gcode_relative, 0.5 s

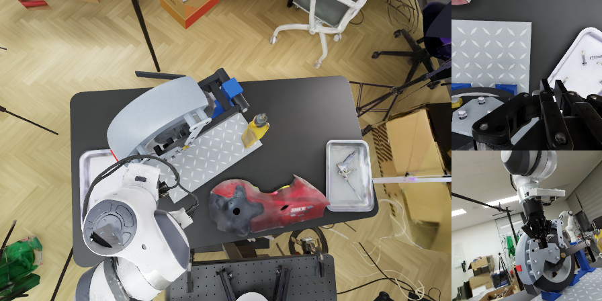R 455 274 252, 9 4 -100, -45 89 0, 13. Camera 461 135 904, 15 -15 -98, -13 -98 13

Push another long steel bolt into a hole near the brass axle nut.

G91 G1 X9.0 Y4.3 Z0.0 A0.0 B0.0 C0.0 S0.0
